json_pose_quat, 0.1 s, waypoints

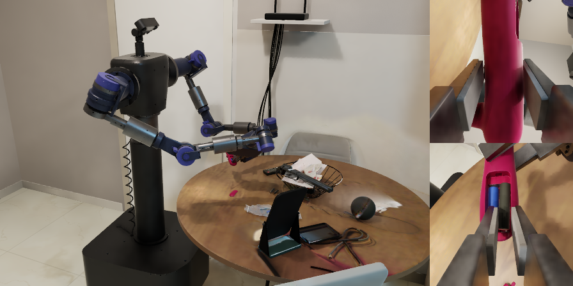R 414 63 138, -53 48 -70, 80 55 -23, 11. L 367 122 128, -52 -84 -16, 2 -20 98, 29. Camera 937 -1678 887, -32 88 -34, 94 34 0
{"right": {"position": [0.414, 0.063, 0.138], "rotation": [0.379, -0.465, -0.796, -0.080], "gripper": 0.011}, "left": {"position": [0.367, 0.122, 0.128], "rotation": [0.612, 0.744, -0.164, -0.213], "gripper": 0.029}}

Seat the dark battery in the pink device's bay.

{"right": {"position": [0.413, 0.062, 0.135], "rotation": [0.377, -0.467, -0.796, -0.084], "gripper": 0.000}, "left": {"position": [0.369, 0.121, 0.130], "rotation": [0.614, 0.743, -0.166, -0.209], "gripper": 0.000}}
